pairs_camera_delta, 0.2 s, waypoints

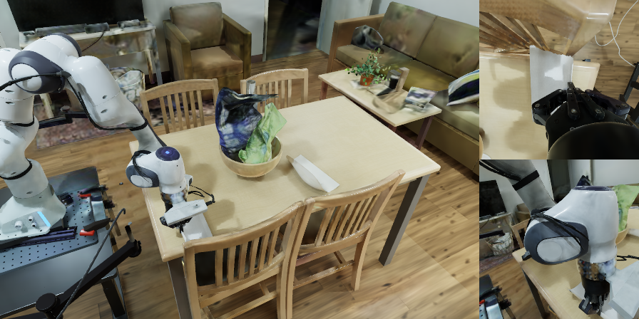R -211 250 1236, 1 79 62, -89 29 -36, 2. Camera 1010, 0 -78 -62

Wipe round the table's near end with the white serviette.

position x=+8 y=+6 z=+2 rotation rx=+0.5 ry=-0.7 rz=+0.9 grip=-2
